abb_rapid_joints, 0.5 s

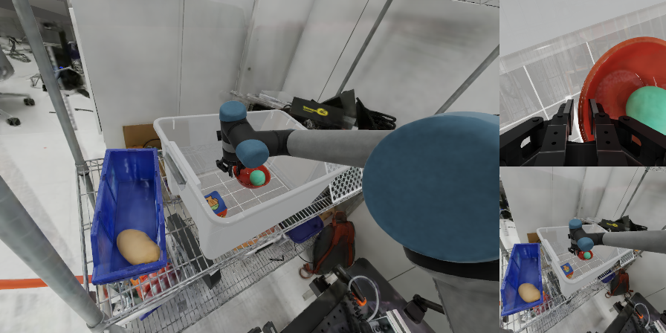R joints -185 -33 66 -128 -106 11, 808 -9 58, 6 -29 -96, -30 -92 26, 17. Camera 370 371 571, 55 -56 -62, -53 -81 26
MoveAbsJ [-185.2,-33.3,66.0,-127.6,-106.4,10.9], vmax, fine, tool0;
g_MoveTo 17.0;

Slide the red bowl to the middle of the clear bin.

MoveAbsJ [-185.4,-33.0,65.8,-127.5,-106.2,10.6], vmax, fine, tool0;
g_MoveTo 0.0;
